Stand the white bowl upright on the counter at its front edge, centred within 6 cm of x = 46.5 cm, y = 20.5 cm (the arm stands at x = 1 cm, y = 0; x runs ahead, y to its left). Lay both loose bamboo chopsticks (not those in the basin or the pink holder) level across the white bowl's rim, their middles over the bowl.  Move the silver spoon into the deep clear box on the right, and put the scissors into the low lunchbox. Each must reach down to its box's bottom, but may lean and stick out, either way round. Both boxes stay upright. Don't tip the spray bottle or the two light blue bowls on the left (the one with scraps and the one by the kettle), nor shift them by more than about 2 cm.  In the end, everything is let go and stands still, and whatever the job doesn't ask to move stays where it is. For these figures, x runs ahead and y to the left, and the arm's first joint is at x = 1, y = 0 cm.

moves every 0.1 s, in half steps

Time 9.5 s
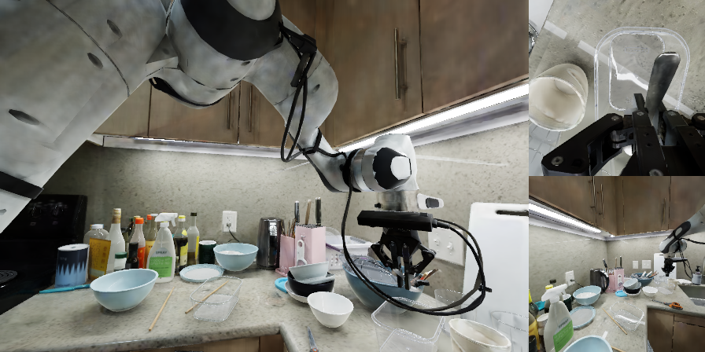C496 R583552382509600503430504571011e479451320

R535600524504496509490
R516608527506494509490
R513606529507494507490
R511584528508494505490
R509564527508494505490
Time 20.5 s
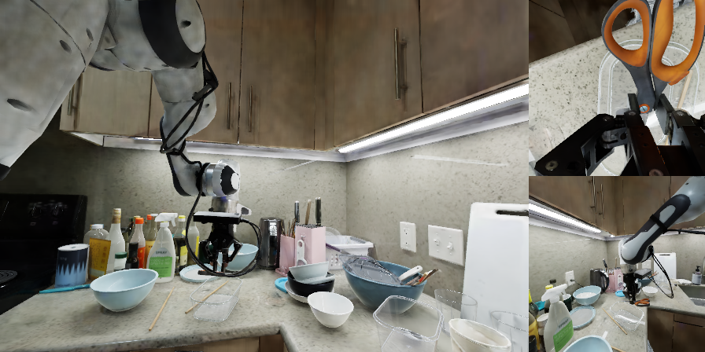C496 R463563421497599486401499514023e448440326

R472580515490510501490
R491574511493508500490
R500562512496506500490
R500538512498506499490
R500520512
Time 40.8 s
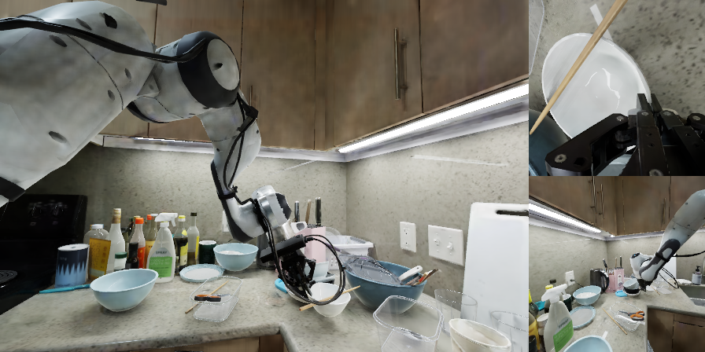C496 R534575420544589490414545525004e461453338

R379388418494476501496
R351402407493472500496
R335414405493470500496
R326430413494468501496
R325440422496468502496
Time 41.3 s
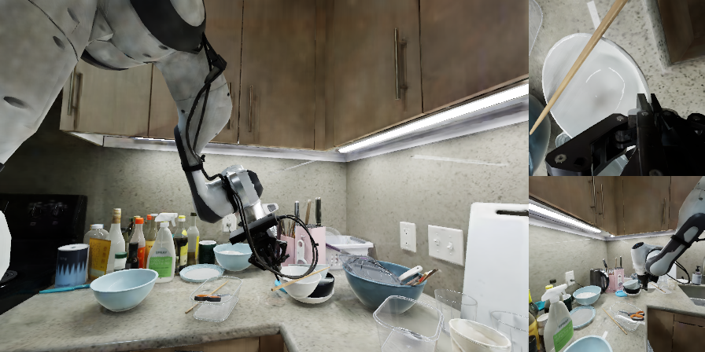C496 R508560412545589496411545510004e448437321

R326452432497470501496
R329458438498470499496
R331464447500470500496
R333468450500472500496
R335470454501472498496
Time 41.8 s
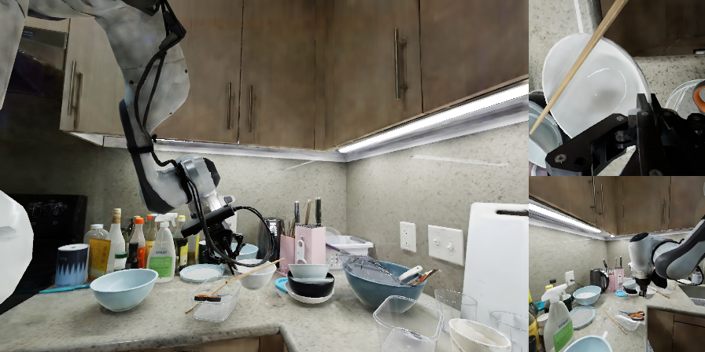C496 R476555408544589504411545491004e437430309

R337472455501474498496
R339476459501474498496
R342476458500474500496
R344478459498476499496
R344478459498478499496
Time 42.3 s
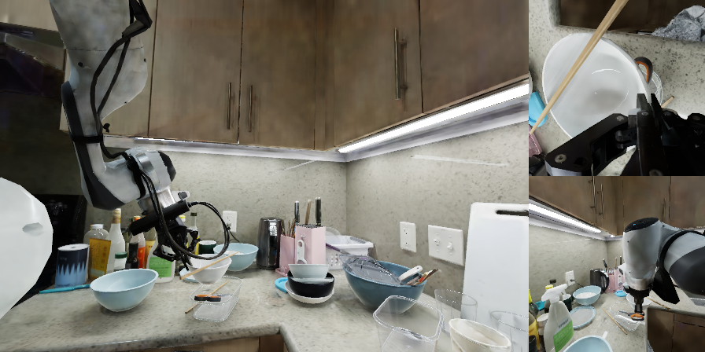C496 R447553407543589514414545476004e431427301

R346480461497478498496
R348482460497478498496
R373506461497482498496
R399528465497486498496
R445560471497494498496
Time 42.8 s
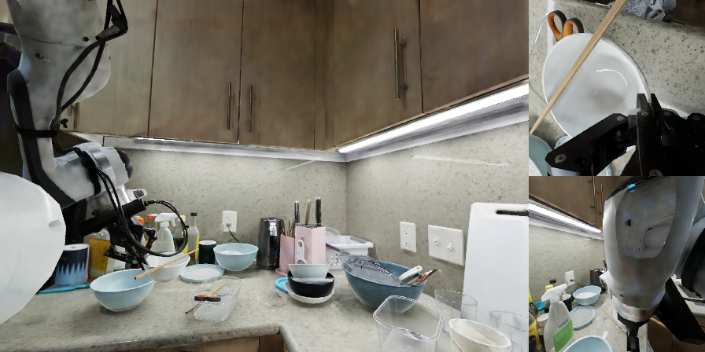C496 R416553404540589521419545462004e426428300

R479588477495498497496
R499608483
R503616488
R505602492
R507584497
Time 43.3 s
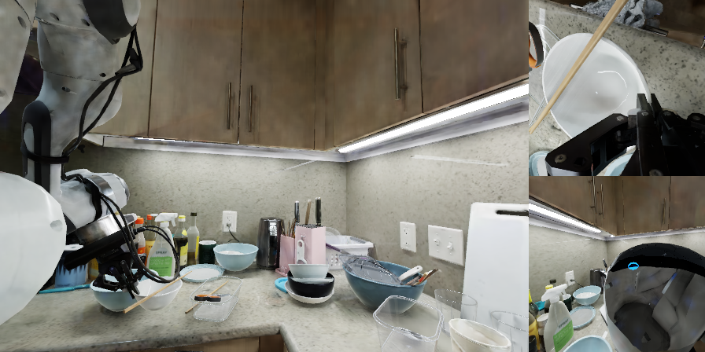C496 R414572401541589520420545461004e426431313

R506554501
R505534503
R505514503
R506504501
R507498500
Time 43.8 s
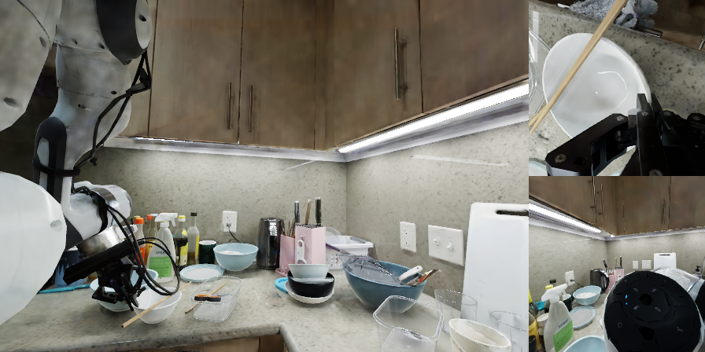C496 R413578402540590519420544461004e427434319

R508496498
R509496496
R509496496
R508496495
R505496496
R500496496
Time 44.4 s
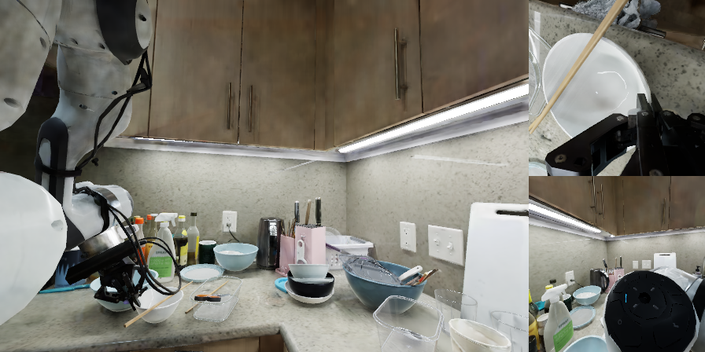C496 R414578402541589519420545461004e427434319

R499496494
R500496496
R503496495
R503496495
R503496495
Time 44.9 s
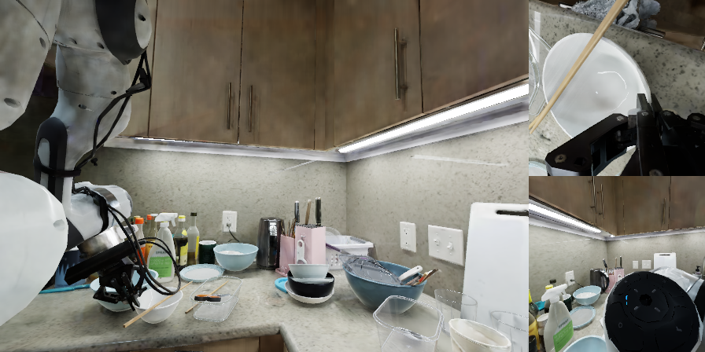C496 R414578402541589519420545461004e427434319

R502496497
R501496498
hold
hold
hold
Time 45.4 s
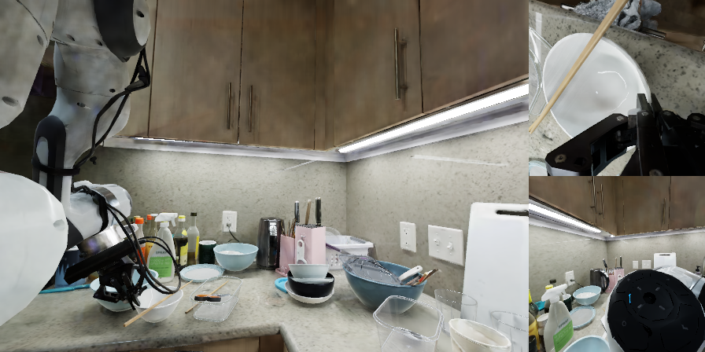C496 R414577402541589520420545461004e427434318

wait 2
R497506498
R495510497
R497514498
R499518502
R501518503
R500516504
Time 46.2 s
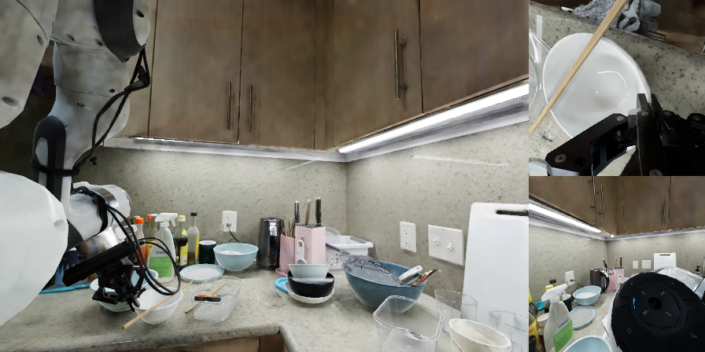C496 R415578401541589520420546461004e427434318

R498516503
R497514505
R497514505499500502520
R497514505499500502520
R497514505499500502518
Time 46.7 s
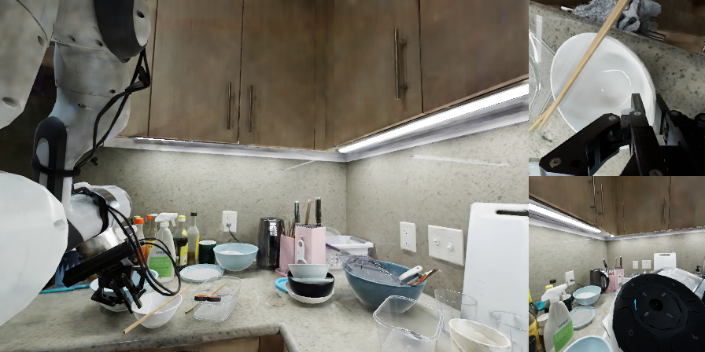C496 R415578401541589520420546461015e427434319

R497512505499500502509
R487488499
R477462495
R481434507498506503500
R489410517494512506500
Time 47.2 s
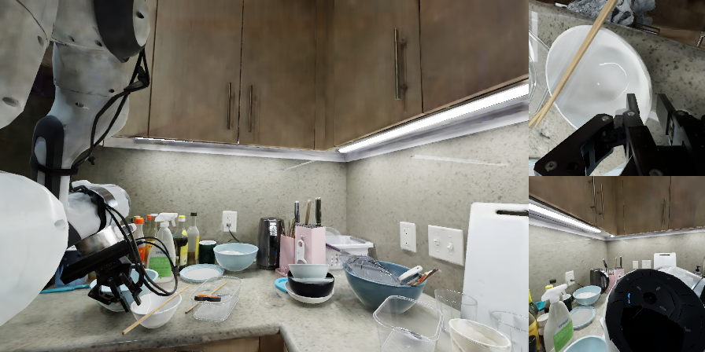C496 R412576402539590520418544463024e427434318

R529408551492522509500
R562418578490528513500
R588436602488534519500
R600450616486538522500
R599462625486540527500
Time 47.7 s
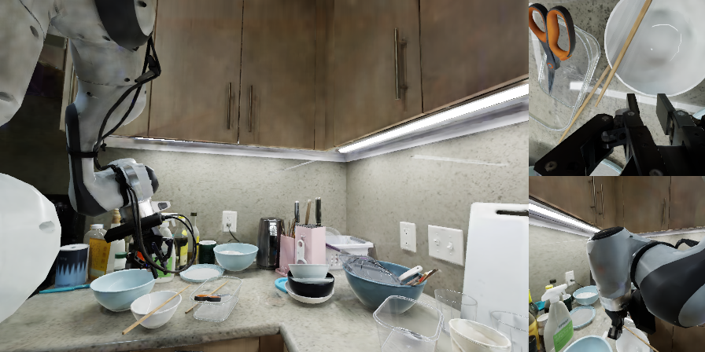C496 R425561419533594511408534482024e431434318

R591470630485540528500
R584478634487540529500
R580480637490540531500
R578488640492540532500
R577492642493540534500
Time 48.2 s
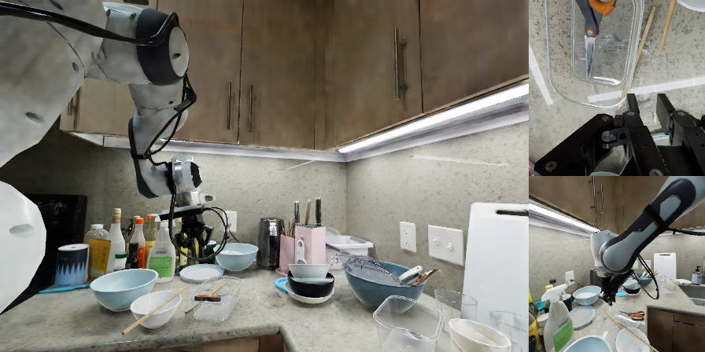C496 R445556444519598502402519510024e439443333

R576512644495540535500
R572528646498540537500
R557560625499532532500
R541584605499526528500
R515604571499514521500
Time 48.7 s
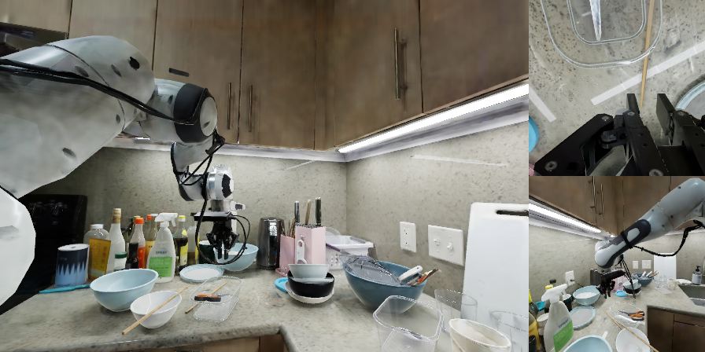C496 R460565465505600500406505533024e448462349

R494610543498508515500
R483604527500504512500
R482594522501502510500
R484568518502502508500
R487548518503502507500
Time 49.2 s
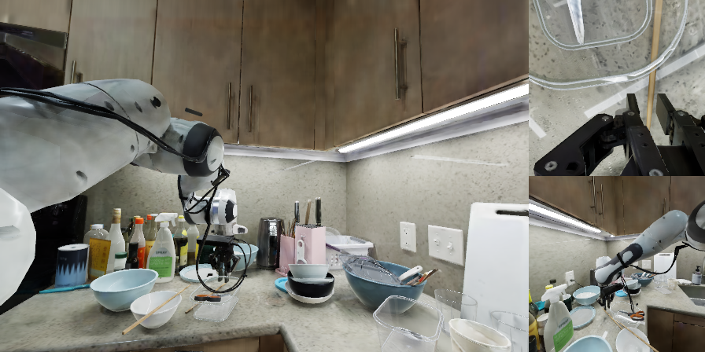C496 R460587467502600499406502534024e450476356

R489524517503502507500
R489508517
R489496514
R489490514
R490488513
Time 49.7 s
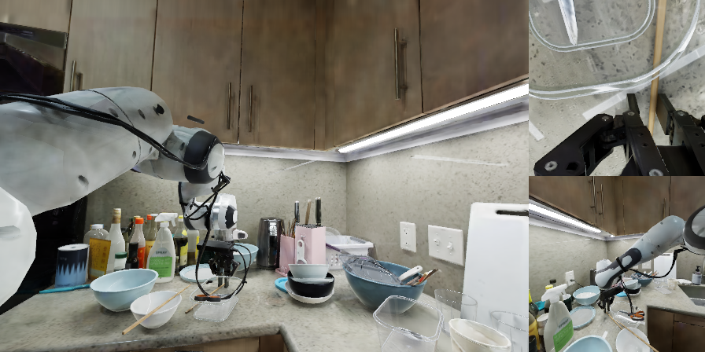C496 R460590467501600499406502535024e450479357

R490488513
R488488511
R488488511
R490490508
R492494505
R497498501
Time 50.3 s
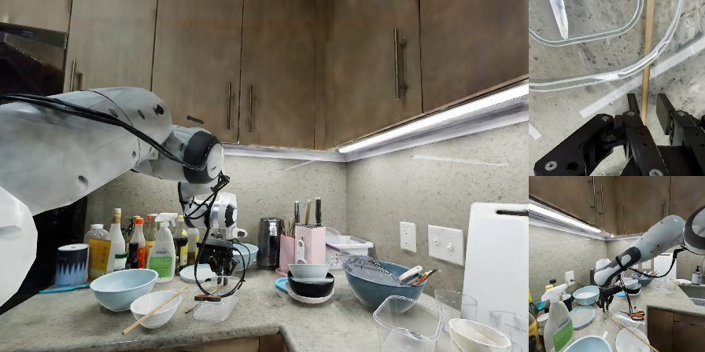C496 R459589469499600500407499536024e450479358

hold
hold
hold
hold
hold
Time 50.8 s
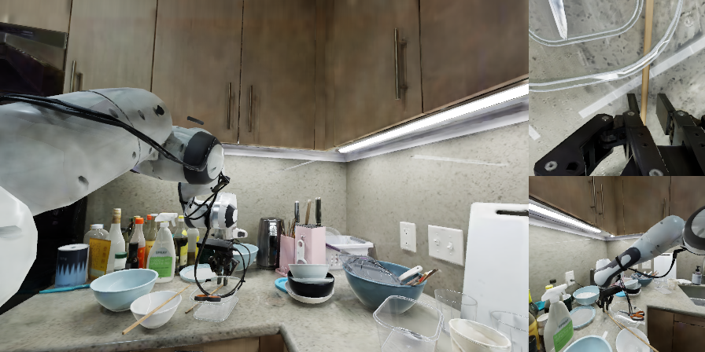C496 R459589469499600500407499536024e450479358

hold
hold
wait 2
R498504499
R497510501
R497512501
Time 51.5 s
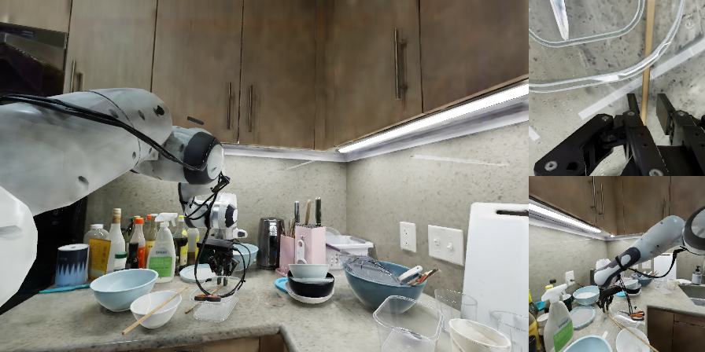C496 R459589469499600500406499535024e450479358

R499514502
R499512502
R501510503
R501506506
R501506506
R501508506
R501508503
R501508503
R501508503
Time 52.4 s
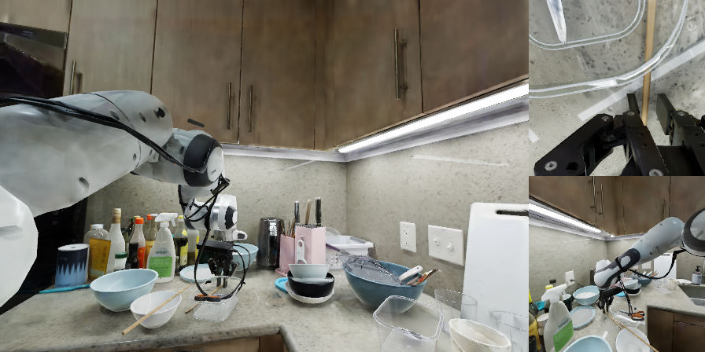C496 R459591469499600499406499535024e450480358

R501508503501500498476
R501508503501500498476
R501508503501500498479
R498508503501500498489
R496508502501500498495
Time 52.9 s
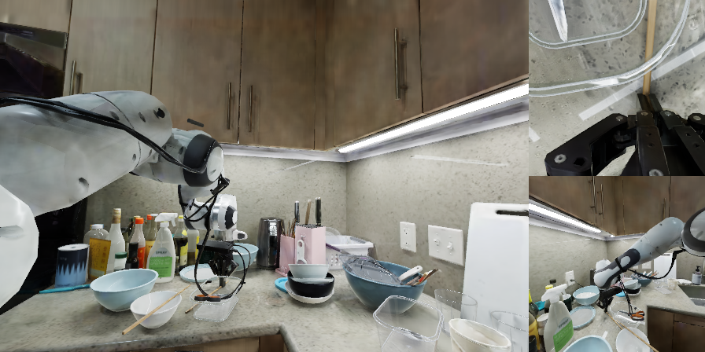C496 R459591469499600499406500535005e450480358

R499508502500500500495
R490492508500500500495
R484474514
R470466526
R458456533
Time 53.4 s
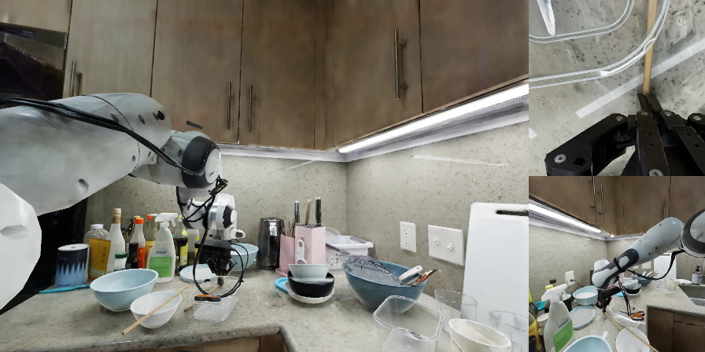C496 R456590471500600500406500534005e448481359

R456446536
R456440536
R473418525
R488396516499506502495
R496378495499506502495
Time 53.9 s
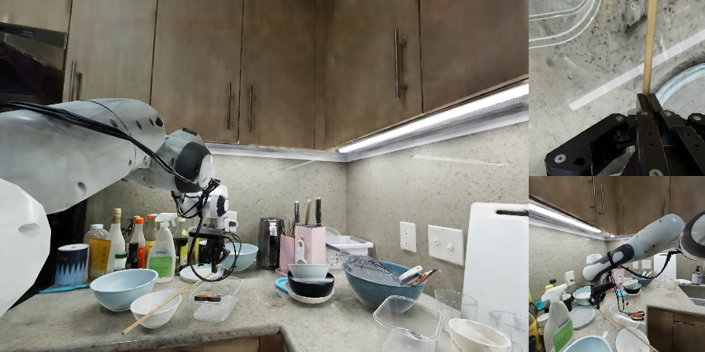C496 R449579477500600500405500532005e444482360

R495364474
R479368428499502502495
R464378383496498502495
R450416337494496501495
R442448309497496501495
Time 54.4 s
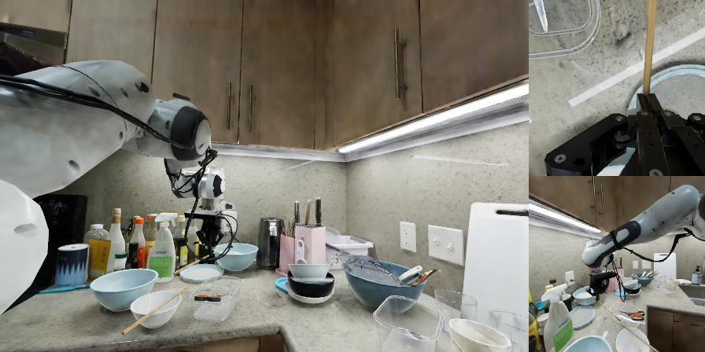C496 R444562469499600501405499530005e443466352

R441482289497496501495
R442506275496496500495
R445522275497496498495
R449522287499496497495
R462526323
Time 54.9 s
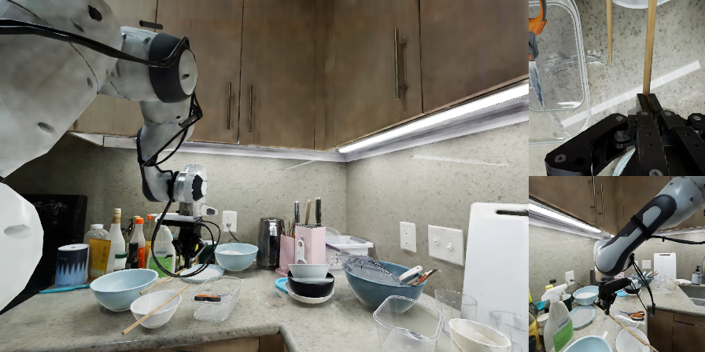C496 R432566440498600499403499524005e440446336

R475530355
R489530397
R497528430
R501518453
R504508467
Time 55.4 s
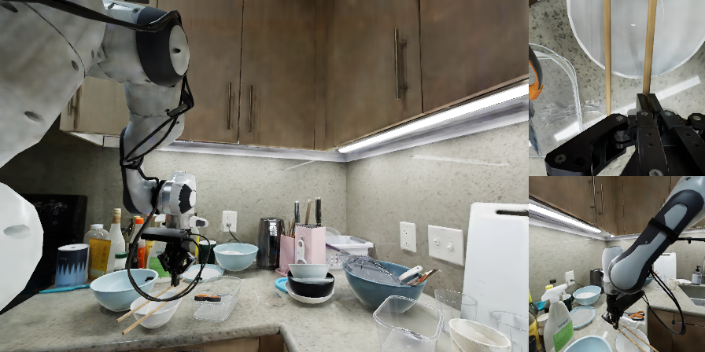C496 R429574427498600499403499523005e439441331

R506498475
R507494478
R507492481
R507490481
R505492480
R505492480
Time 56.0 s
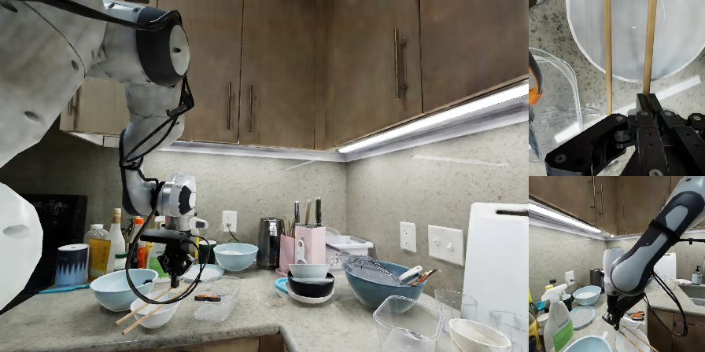C496 R429575427498600499403499524005e439441331

R505490480
R505488484
R503488488
R501492494
R499496497
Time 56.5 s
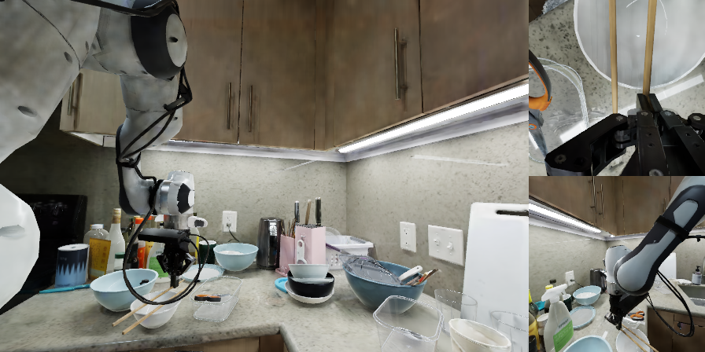C496 R430573424499600500403500525005e438439328

hold
R501504503
R500504504
R500504504
R500504504
R500504504
R500504504
R500504504
R500504504
R497512501
R497518498
R497516498
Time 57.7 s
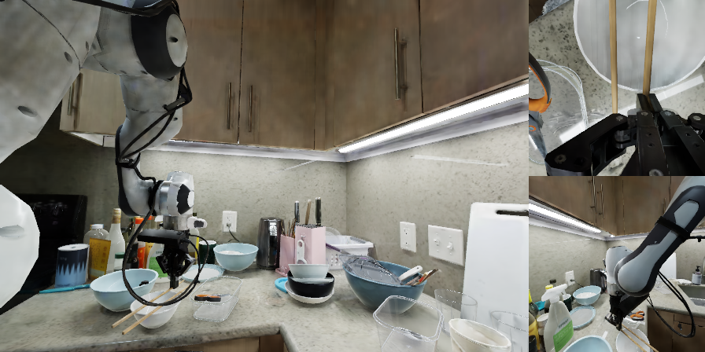C496 R430574424500600500403500525005e439439328

R497512498
R498506499500498500514
R498502499500498500511
R499500497500498500510
R499498497
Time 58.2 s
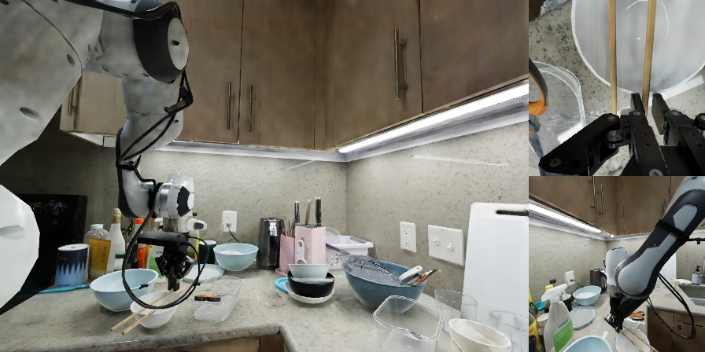C496 R429575424499600500403499525016e438439328

R498474496
R496450495
R483418471499506494516
R471390444495510490516
R454378410492518483533
R441374386489522479523
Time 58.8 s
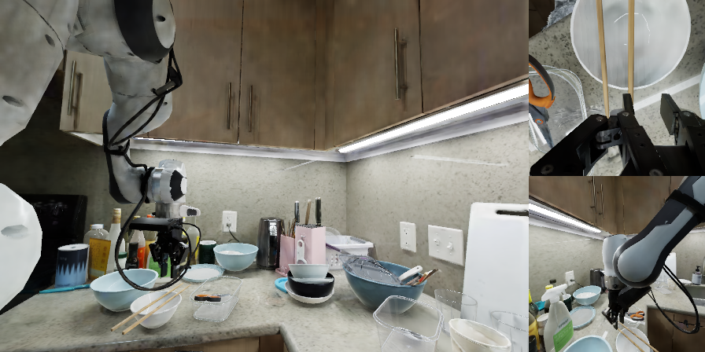C496 R424563420504600499404504529035e435435320

R445388381490522478532
R455404387492520479526
R474428409493516484522
R488448429494514487513
R497468448494510491506
